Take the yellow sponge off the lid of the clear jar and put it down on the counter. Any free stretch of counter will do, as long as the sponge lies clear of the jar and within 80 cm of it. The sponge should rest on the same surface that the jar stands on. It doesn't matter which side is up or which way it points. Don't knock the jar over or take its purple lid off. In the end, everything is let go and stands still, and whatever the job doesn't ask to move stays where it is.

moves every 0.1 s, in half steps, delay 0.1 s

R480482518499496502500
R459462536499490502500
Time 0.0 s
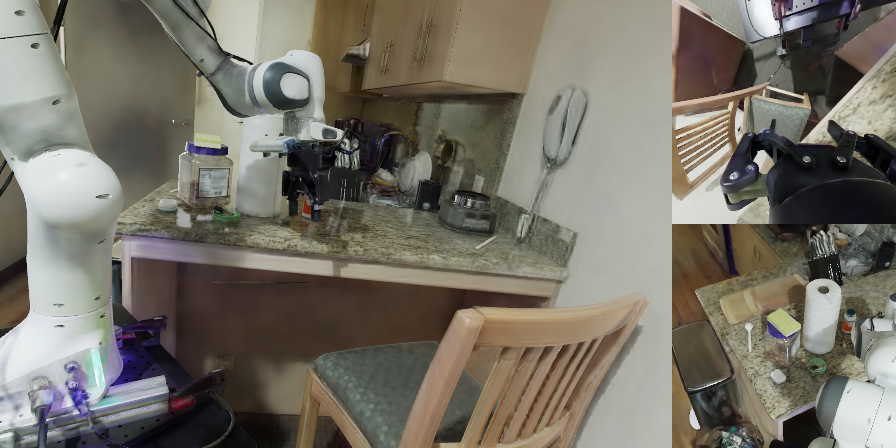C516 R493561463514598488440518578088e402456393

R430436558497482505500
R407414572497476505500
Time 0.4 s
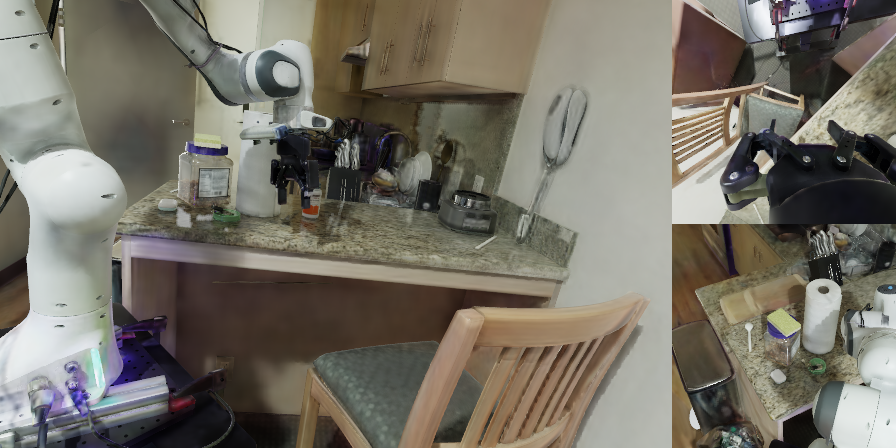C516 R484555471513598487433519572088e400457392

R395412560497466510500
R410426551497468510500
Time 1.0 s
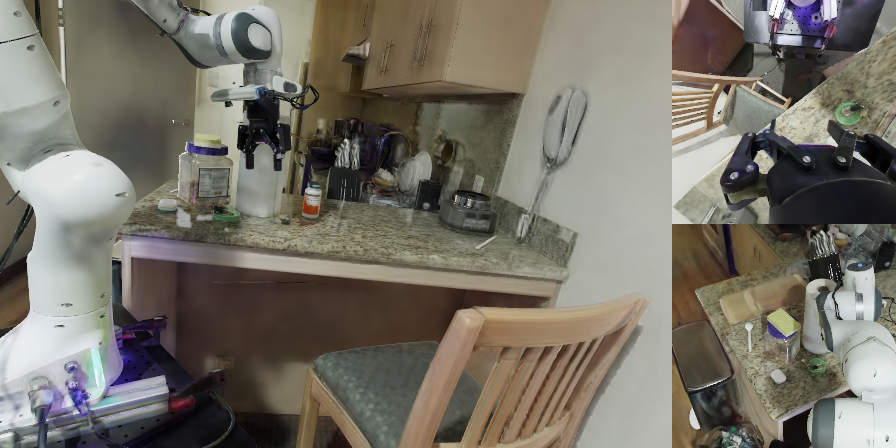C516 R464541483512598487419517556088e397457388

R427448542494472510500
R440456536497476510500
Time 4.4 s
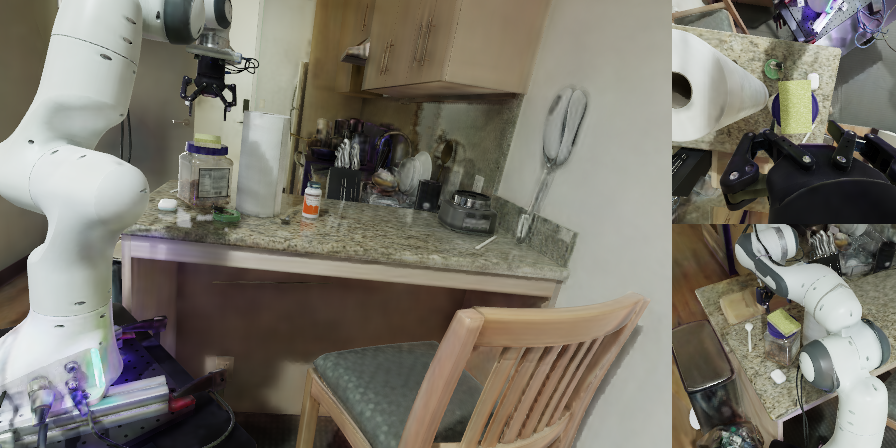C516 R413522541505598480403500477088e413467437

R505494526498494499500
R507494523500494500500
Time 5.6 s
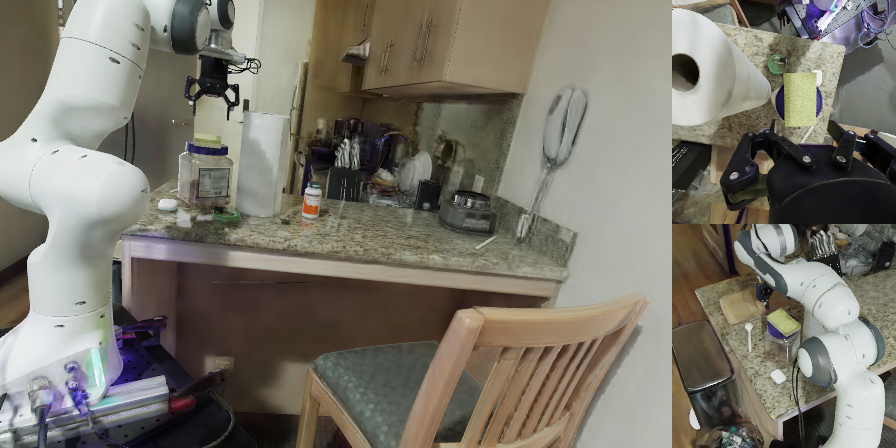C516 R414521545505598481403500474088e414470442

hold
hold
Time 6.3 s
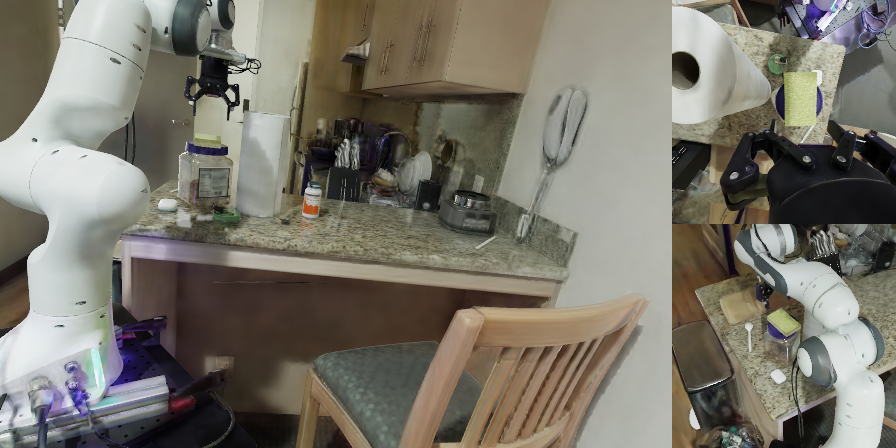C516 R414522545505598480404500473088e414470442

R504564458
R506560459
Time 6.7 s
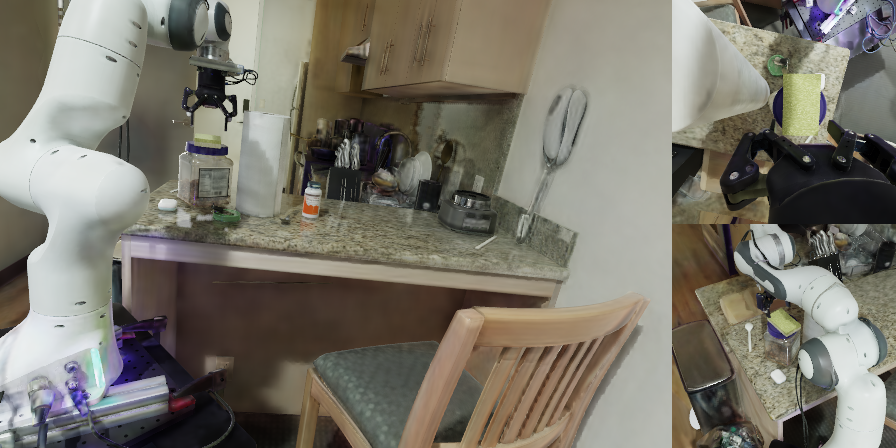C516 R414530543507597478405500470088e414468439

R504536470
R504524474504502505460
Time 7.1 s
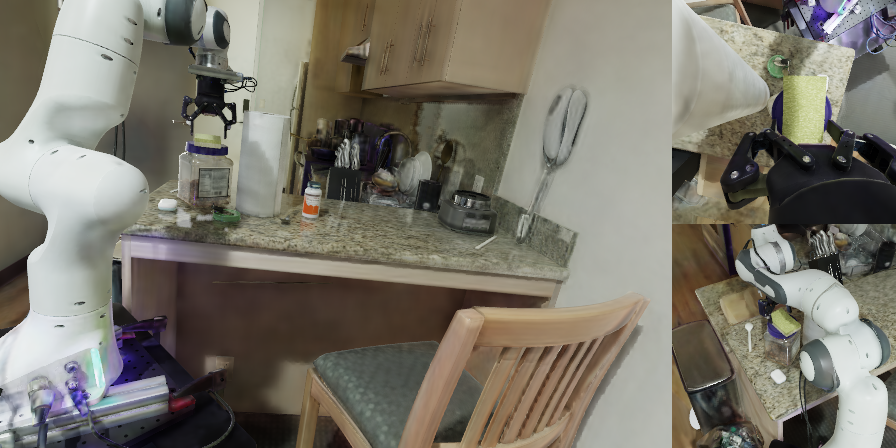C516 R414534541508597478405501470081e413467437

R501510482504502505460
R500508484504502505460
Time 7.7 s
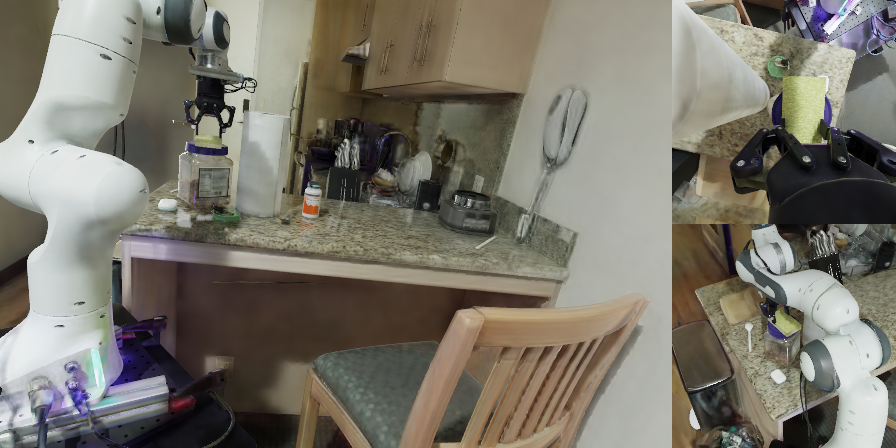C516 R415534540509597478405501469059e413467436

R478436468504504505490
R478450468504504505490
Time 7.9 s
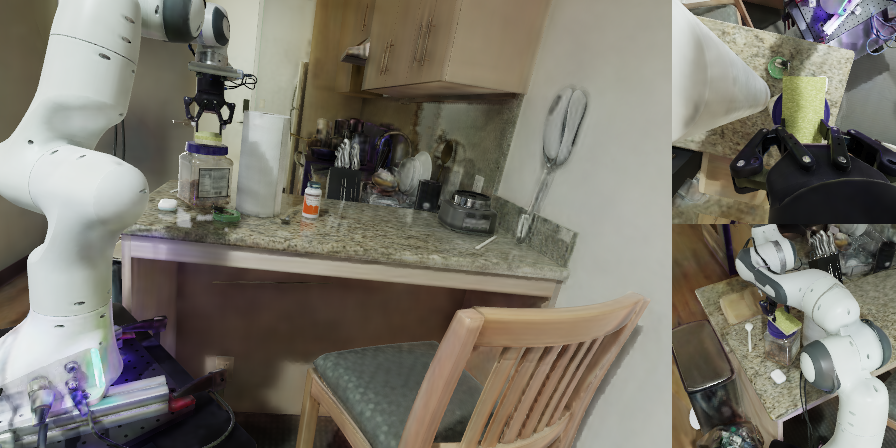C516 R414531540509597478405502469059e413466435

R482468475501502505490
R489486479501504505490
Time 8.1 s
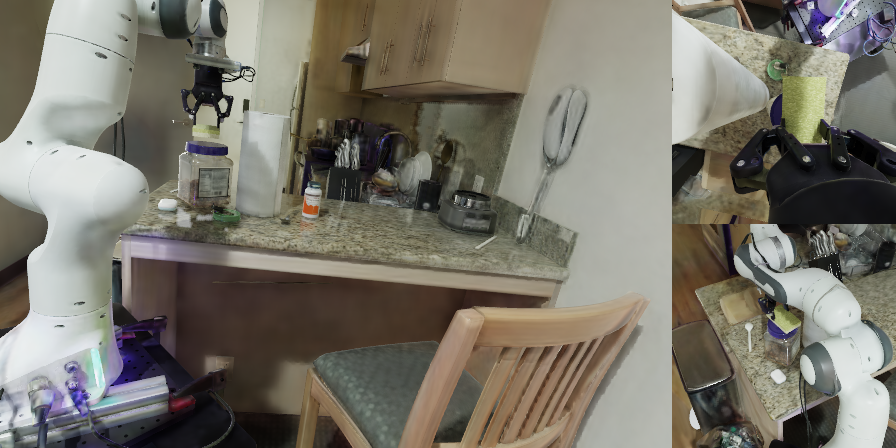C516 R413527538509598480405502469059e412465434

R493500484500504504490
R496504488500504504490
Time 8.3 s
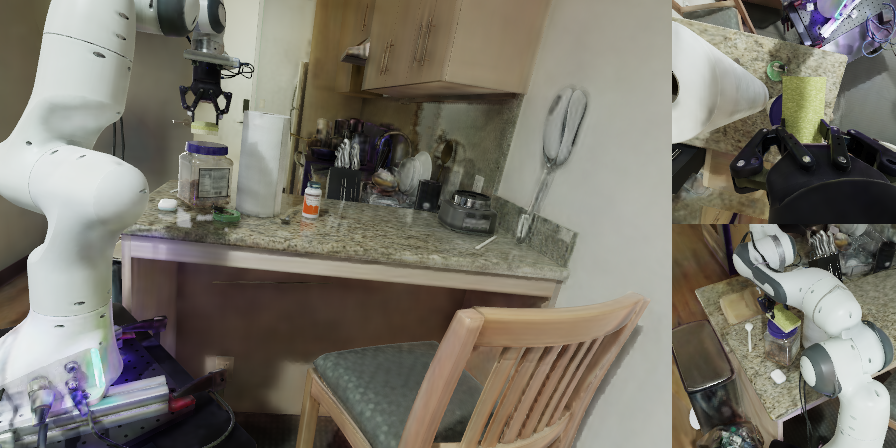C516 R412525538509598480405502469059e412465433

R496504488500504504490
R498504487500504504490
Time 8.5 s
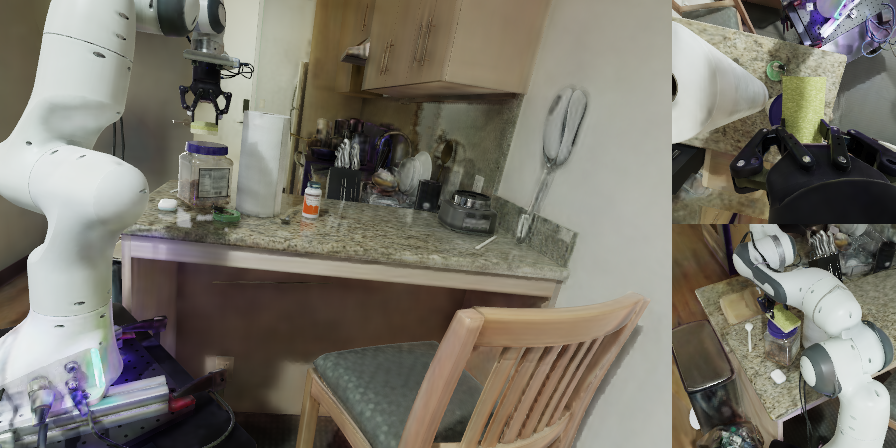C516 R412525538508598480405501469059e412465433

R500502488
R502502489
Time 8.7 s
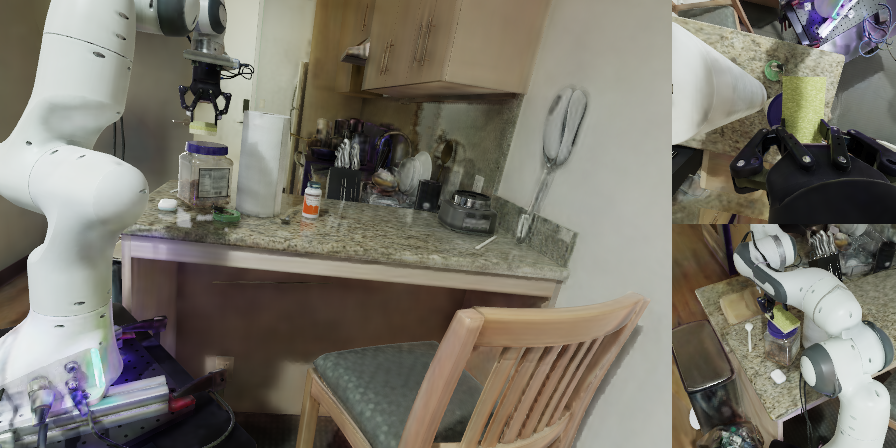C516 R412526537507598479405500470059e412465433

R501500494
R500498496
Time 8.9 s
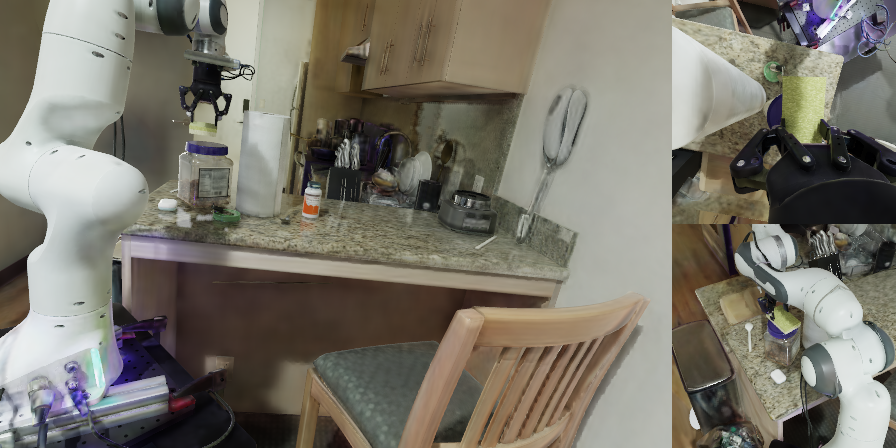C516 R412526536506598479405499470059e412464432

hold
hold
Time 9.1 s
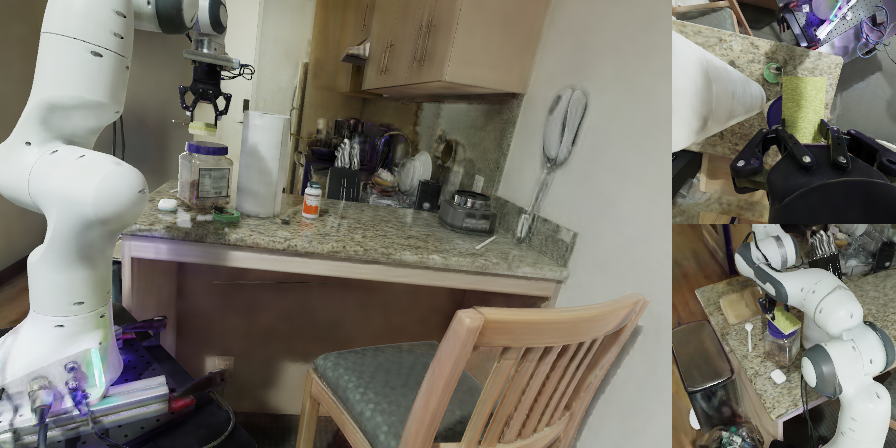C516 R412526536506598479405500470059e412464431

R500502504
R500504507
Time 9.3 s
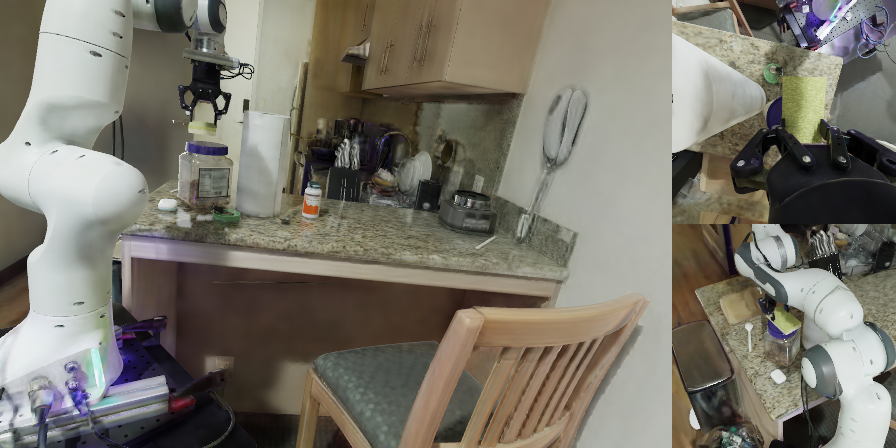C516 R412525535506598479405500470059e412464431

R500504507
R500502504
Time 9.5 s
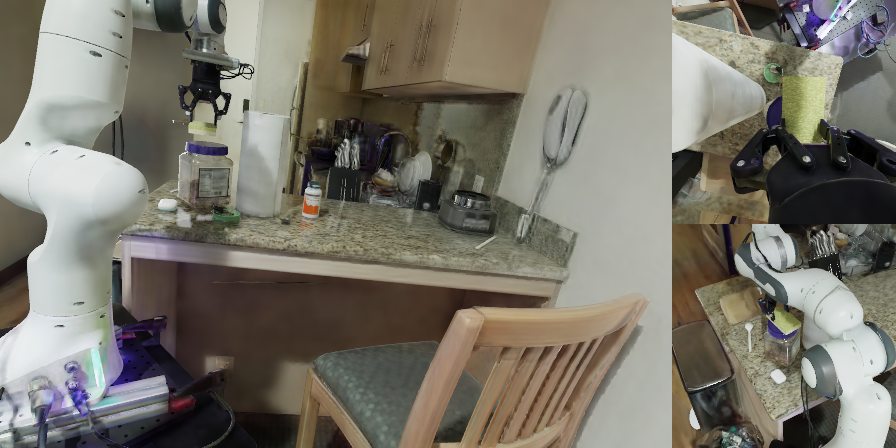C516 R412526536506598479405500470059e412464431

R500500504
hold
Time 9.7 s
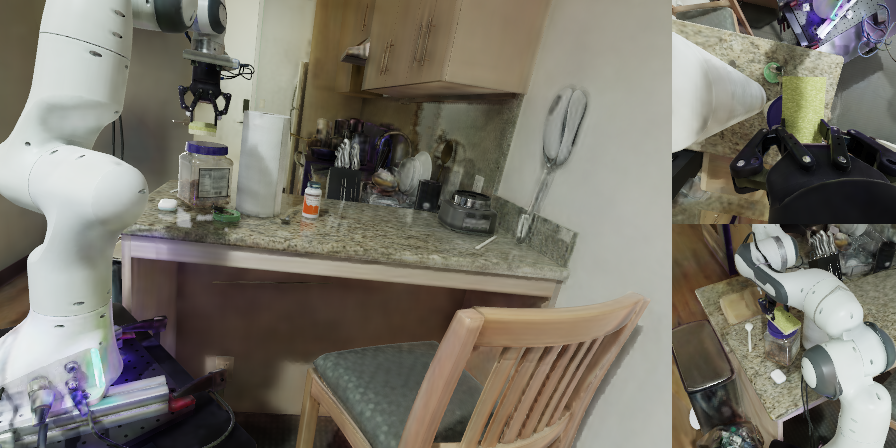C516 R412526536506598479404500470059e412464431

hold
R487496476500488500490
R476492448500478500490
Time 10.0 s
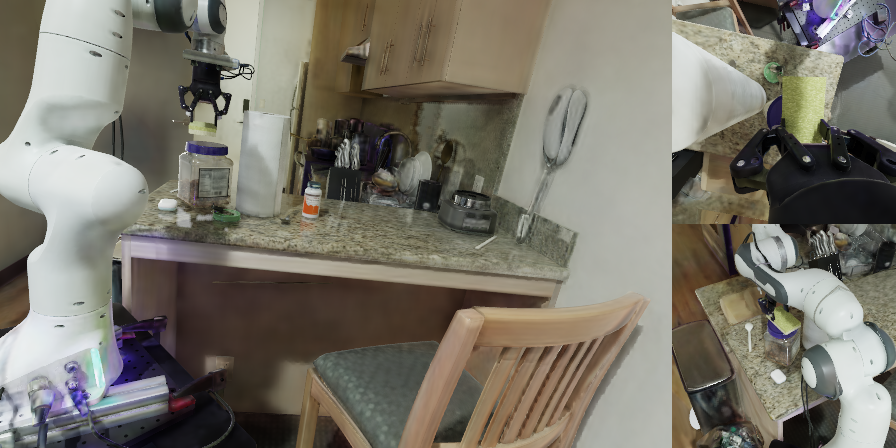C516 R412526536506598480404500470059e411464431

R476490448500478500490
R475490429501468498490
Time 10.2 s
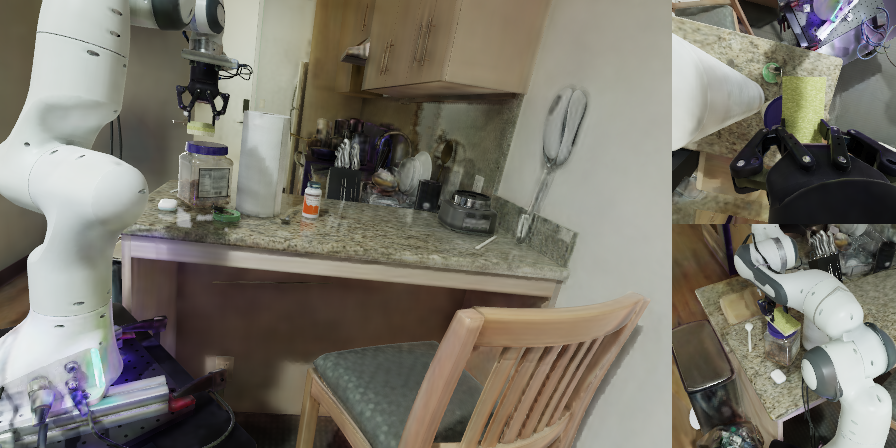C516 R410526534506598479406499467059e411463429

R477492415501458498490
R484498430501464498490
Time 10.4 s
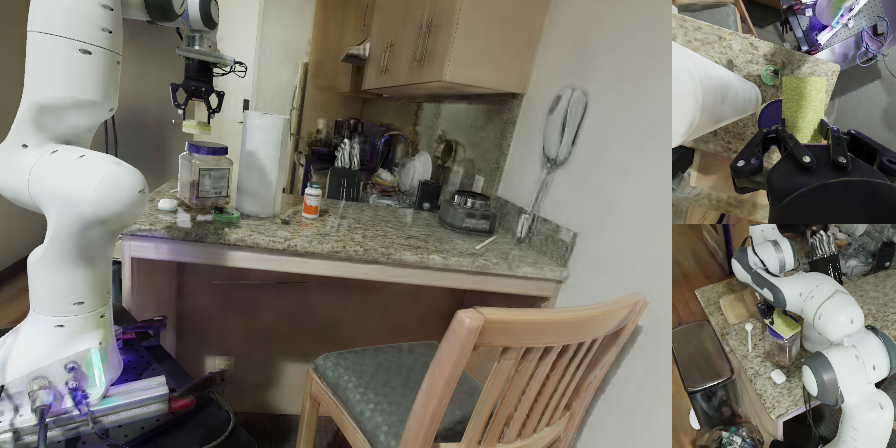C516 R408525530507598480408499461059e409461424

R489502423501460498490
R491508419501454498490
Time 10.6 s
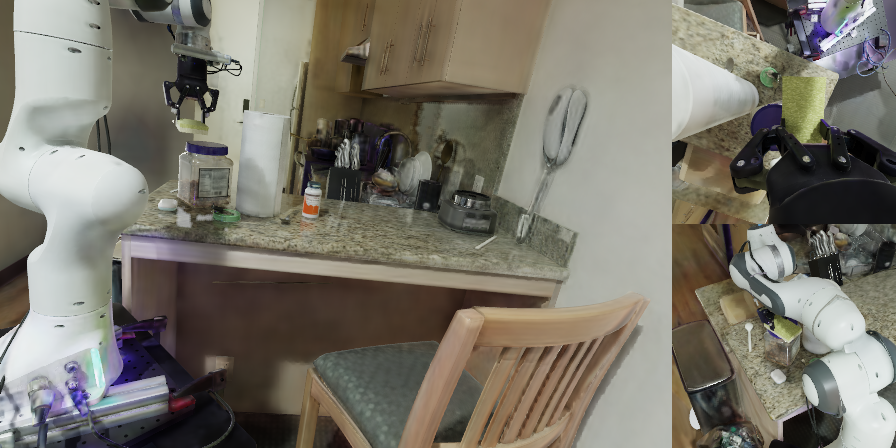C516 R406524525509598481412499453059e406459419

R493514416501446498490
R495518412501444498490
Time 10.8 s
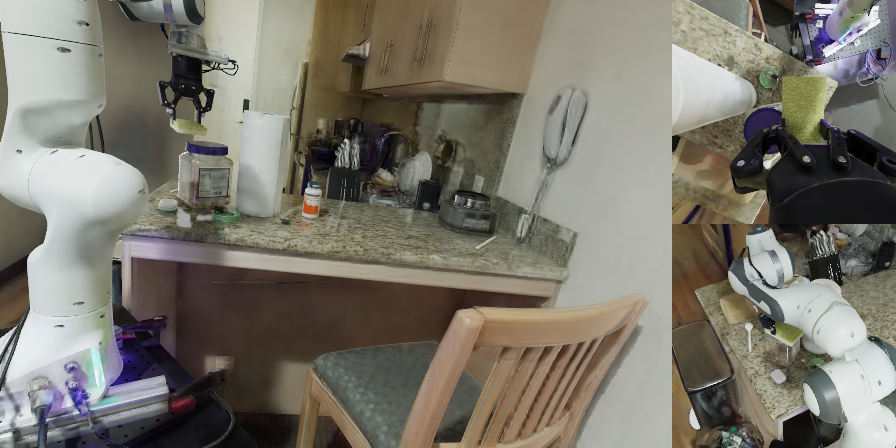C516 R405525520511598482417499444059e404458413

R499524413503442499490
R501528414503442499490
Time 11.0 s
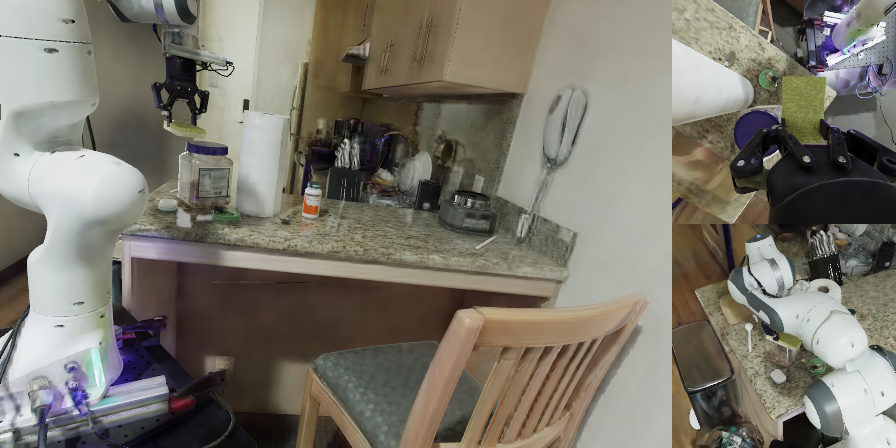C516 R405526514513598483425499433059e402457406

R505534419503442499490
R507538423503442499490
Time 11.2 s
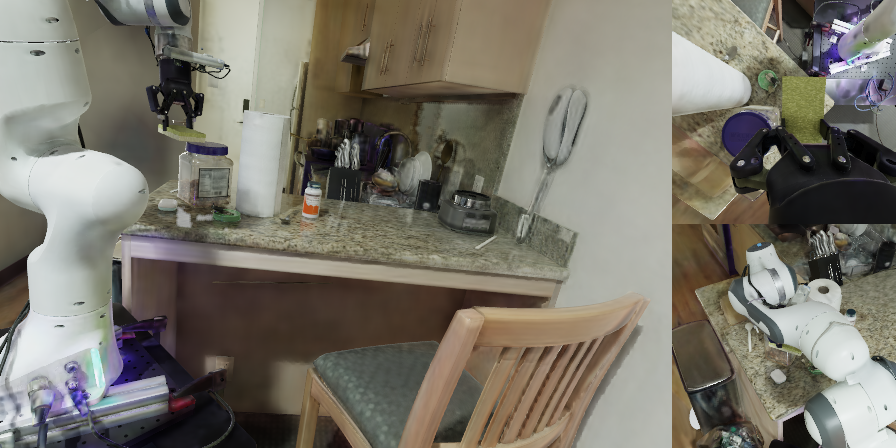C516 R405529509515598485435499424059e399457399

R509546431503440499490
R509550435503440499490
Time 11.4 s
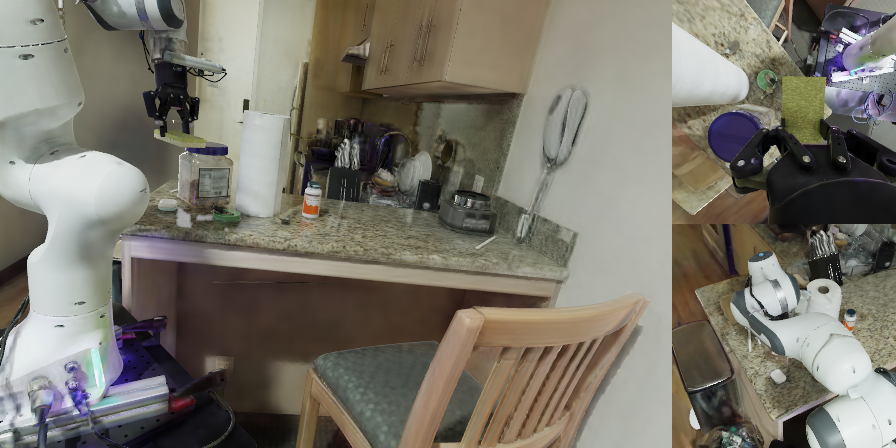C516 R405532504517598488446499416059e397457393

R512558442503440499490
R513562447502440501490
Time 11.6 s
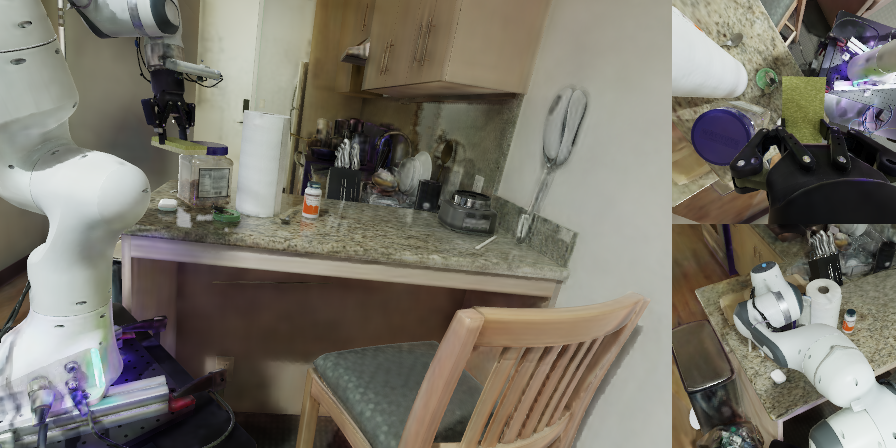C516 R406536500519598490458499409059e396458387

R515570456502440501490
R517576461503438499490
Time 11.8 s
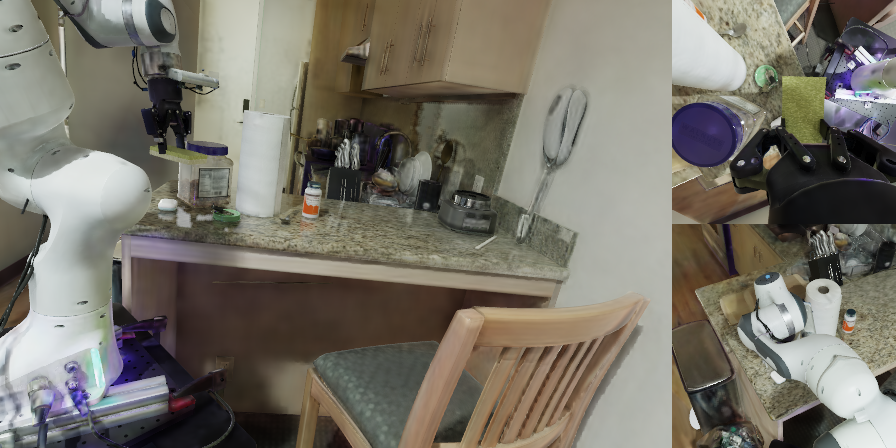C516 R407541496519598493470499405059e396458382

R517582468503442499490
R517586473501446498490
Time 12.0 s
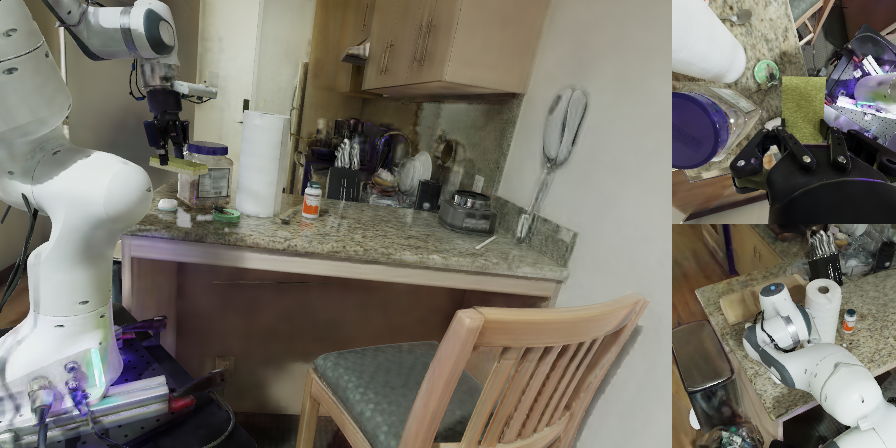C516 R408547494519598496483499401059e396459378

R517574480502454497490
R516574486500464496490
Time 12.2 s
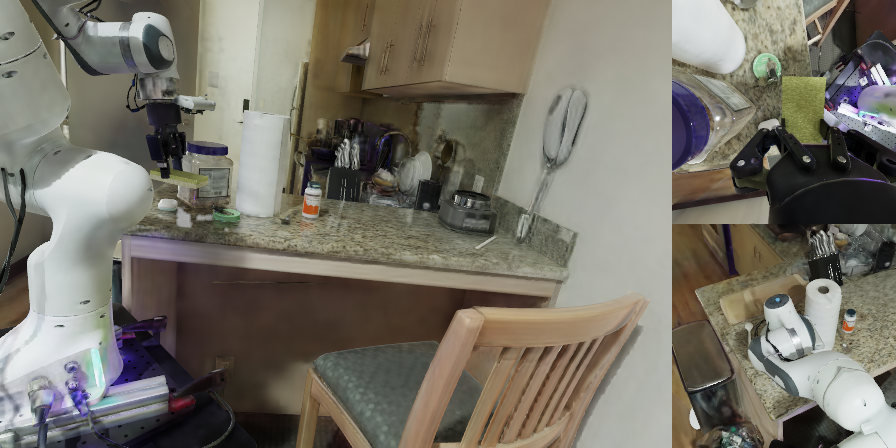C516 R409555492518598498494499400059e396460376

R514570492500474496490
R512566496500482496490
